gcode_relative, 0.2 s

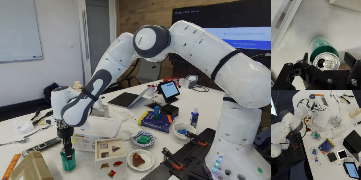R 571 381 92, -1 1 -100, -96 26 1, 88. Camera -98 565 661, 69 -64 -34, -67 -74 2

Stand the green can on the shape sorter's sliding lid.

G91 G1 X0.3 Y0.3 Z-0.5 A0.0 B0.0 C0.0 S87.4
